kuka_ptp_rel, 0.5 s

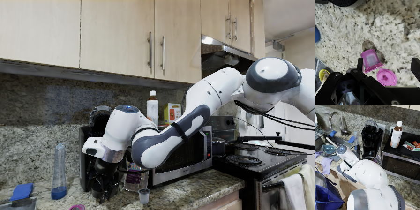R joints -20 42 38 -90 -55 144 -40, 788 129 87, 47 -5 -88, -88 6 -47, 73. Camera 316 536 375, 48 -88 5, -88 -48 0

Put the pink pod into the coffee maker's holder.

PTP_REL {A1 11.42, A2 12.71, A3 2.00, A4 26.69, A5 2.17, A6 -20.47, A7 -30.93}
GRIP(72.4)
